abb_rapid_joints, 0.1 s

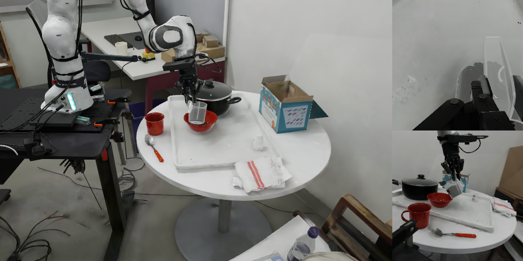R joints 14 16 -18 -137 -37 157 -36, 523 -68 194, 12 -31 -94, -91 35 -23, 24. Camera 570 -1215 767, -2 85 -53, 100 3 1
MoveAbsJ [14.0,16.0,-18.4,-136.8,-36.9,156.7,-36.5], vmax, fine, tool0;
g_MoveTo 24.0;

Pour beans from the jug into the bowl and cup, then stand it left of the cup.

MoveAbsJ [17.0,16.7,-19.9,-135.2,-41.2,154.5,-31.5], vmax, fine, tool0;
g_MoveTo 0.3;
